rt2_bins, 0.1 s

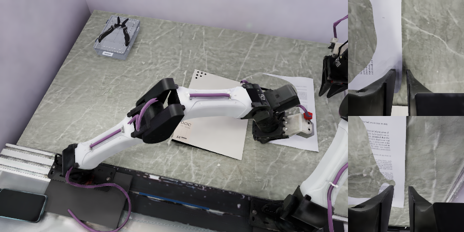R 426 -417 78, 5 1 -100, 0 -100 -1, 23. L 237 -242 22, -1 -58 -82, -100 0 1, 16. Camera -107 -7 717, 46 10 -88, 21 -98 0

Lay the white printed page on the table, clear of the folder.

0 128 128 128 128 128 128 189 128 128 128 128 128 128 211
